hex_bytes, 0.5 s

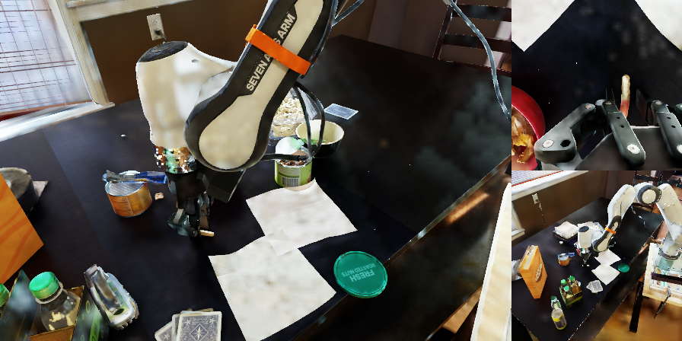R -128 480 446, 1 100 0, -31 0 -95, 32. Camera 493, -3 61 79, 100 4 0

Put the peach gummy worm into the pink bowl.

8007F57D28017F87FAFFE
